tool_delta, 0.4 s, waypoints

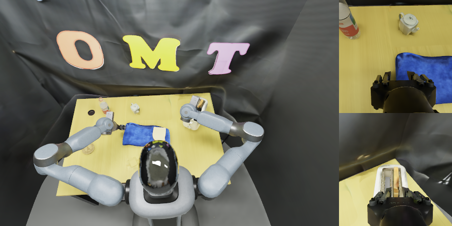R 199 1171 775, 31 75 59, 89 0 -46, 29. L -350 1312 682, 12 91 40, 99 -10 -8, 46. Camera 1406, 0 85 53, 100 0 0

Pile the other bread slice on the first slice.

R502501564504500497501 L500500500500500500501
